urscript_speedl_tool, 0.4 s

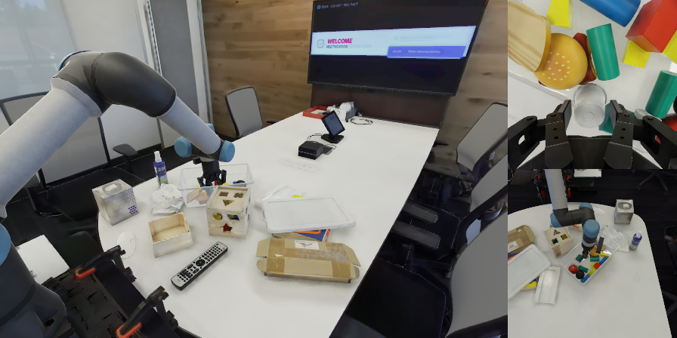R -183 596 945, 8 99 -12, 79 1 61, 46. Camera 651, 0 46 89, 100 1 0

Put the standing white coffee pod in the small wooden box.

speedl(in_tool([0.001, 0.000, -0.001, 0.00, 0.02, 0.00]), a=5)
rq_move(237)
